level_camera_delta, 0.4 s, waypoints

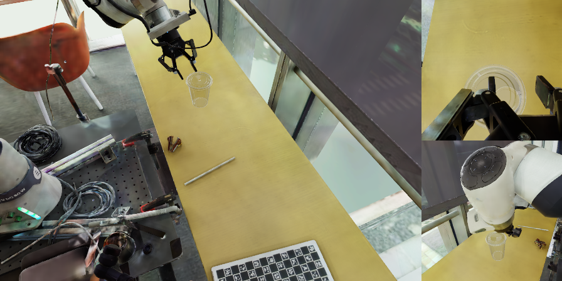R -79 587 732, 47 77 -43, -85 28 -44, 53. Camera 756, 0 80 60, 100 0 0

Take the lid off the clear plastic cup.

R510549504494493499499
